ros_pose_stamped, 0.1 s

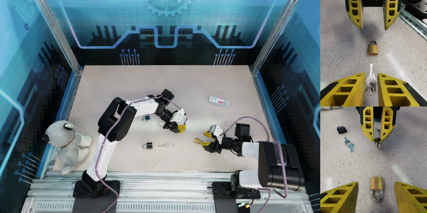R 226 -187 55, 37 82 -43, 91 -42 -2, 44. L 278 -86 56, -39 -75 -54, -90 44 2, 14. Camera -166 19 938, 55 1 -83, 1 -100 -1
right_pose: {position: {x: 0.2259, y: -0.1869, z: 0.0551}, orientation: {x: -0.716, y: -0.451, z: -0.445, w: 0.293}}
right_gripper: {position: 0.0444}
left_pose: {position: {x: 0.2782, y: -0.0861, z: 0.0562}, orientation: {x: 0.467, y: -0.742, z: 0.245, w: 0.414}}
left_gripper: {position: 0.0141}

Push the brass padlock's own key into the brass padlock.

right_pose: {position: {x: 0.2306, y: -0.1778, z: 0.0379}, orientation: {x: -0.717, y: -0.452, z: -0.443, w: 0.293}}
right_gripper: {position: 0.0446}
left_pose: {position: {x: 0.2780, y: -0.0859, z: 0.0561}, orientation: {x: 0.467, y: -0.742, z: 0.245, w: 0.414}}
left_gripper: {position: 0.0077}
